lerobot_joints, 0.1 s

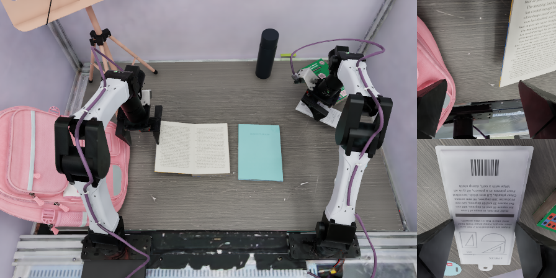R joints -9 133 115 -66 -12 -65, 459 -368 57, 13 20 -97, 84 -54 0, 72. L joints -8 110 89 -68 5 -9, 321 241 101, -2 -8 -100, 1 -100 8, 86. Camera -170 11 967, 49 2 -87, 0 -100 -2
{"right_j1.pos": -8.6, "right_j2.pos": 133.3, "right_j3.pos": 115.2, "right_j4.pos": -66.0, "right_j5.pos": -12.2, "right_j6.pos": -65.1, "right_grip.pos": 84, "left_j1.pos": -8.1, "left_j2.pos": 110.3, "left_j3.pos": 88.6, "left_j4.pos": -68.3, "left_j5.pos": 4.8, "left_j6.pos": -8.7, "left_grip.pos": 100}

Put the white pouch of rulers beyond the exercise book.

{"right_j1.pos": -8.2, "right_j2.pos": 133.6, "right_j3.pos": 115.4, "right_j4.pos": -66.1, "right_j5.pos": -12.0, "right_j6.pos": -65.2, "right_grip.pos": 72, "left_j1.pos": -8.1, "left_j2.pos": 110.3, "left_j3.pos": 88.6, "left_j4.pos": -68.3, "left_j5.pos": 4.8, "left_j6.pos": -8.7, "left_grip.pos": 100}
